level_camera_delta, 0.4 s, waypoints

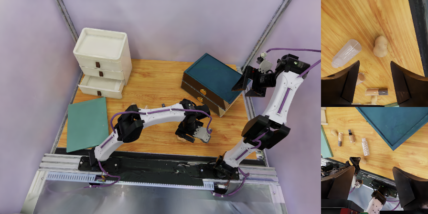R 392 647 475, -42 77 47, 88 48 1, 85. L 150 868 359, 21 97 -8, -54 5 -84, 64. Camera 949, 2 86 51, 100 -3 0

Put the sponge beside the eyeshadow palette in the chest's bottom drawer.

R500500500500500500499 L496565485499500508501
